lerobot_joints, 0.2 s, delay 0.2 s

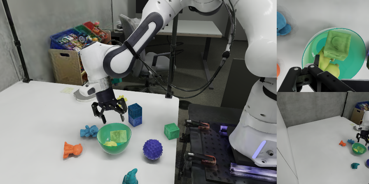R joints -55 53 49 -111 -47 123 -72, 531 -69 129, -24 6 -97, -97 -7 24, 83. Camera 300 554 657, 17 -85 -50, -98 -19 0
{"j1.pos": -55.1, "j2.pos": 53.5, "j3.pos": 49.1, "j4.pos": -110.8, "j5.pos": -46.8, "j6.pos": 122.7, "j7.pos": -71.6, "grip.pos": 94}

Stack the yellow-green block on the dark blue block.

{"j1.pos": -55.3, "j2.pos": 54.4, "j3.pos": 49.0, "j4.pos": -110.9, "j5.pos": -47.5, "j6.pos": 124.3, "j7.pos": -72.6, "grip.pos": 93}
